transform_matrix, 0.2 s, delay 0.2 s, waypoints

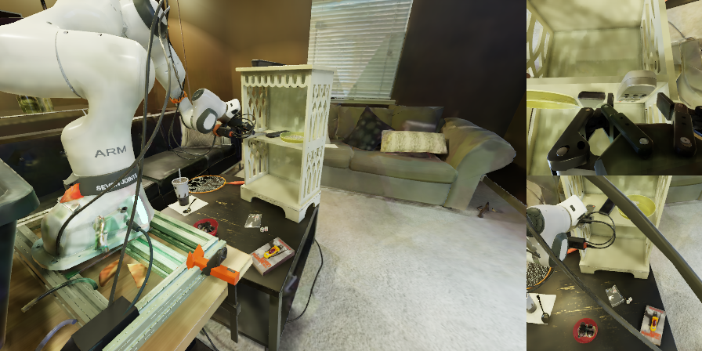R 741 116 431, 78 -23 -58, 27 96 -1, 62. Camera -204 -507 674, 79 45 -41, 49 -87 0
matrix: -0.563 0.266 0.782 0.741 0.143 0.964 -0.225 0.116 -0.814 -0.015 -0.581 0.431; gripper: 0.062

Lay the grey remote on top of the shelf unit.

matrix: -0.580 0.269 0.769 0.752 0.158 0.963 -0.217 0.114 -0.799 -0.005 -0.602 0.418
